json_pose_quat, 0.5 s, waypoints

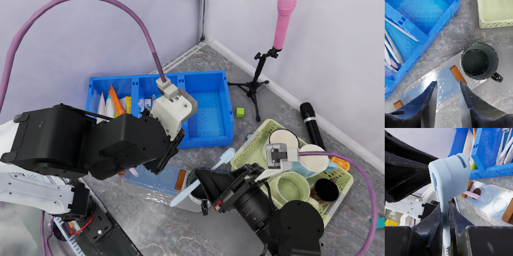R 267 90 294, 15 98 -10, 62 -17 -77, 7. L 258 178 293, 77 2 -64, 1 -100 -3, 22. Camera 145 -3 767, 32 33 -89, 73 -69 0
{"right": {"position": [0.267, 0.090, 0.294], "rotation": [0.612, -0.715, -0.197, -0.276], "gripper": 0.007}, "left": {"position": [0.258, 0.178, 0.293], "rotation": [0.014, -0.905, 0.004, -0.426], "gripper": 0.022}}

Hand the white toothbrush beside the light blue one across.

{"right": {"position": [0.255, 0.097, 0.285], "rotation": [0.530, -0.702, -0.267, -0.393], "gripper": 0.000}, "left": {"position": [0.297, 0.254, 0.282], "rotation": [0.057, -0.919, -0.069, -0.384], "gripper": 0.023}}
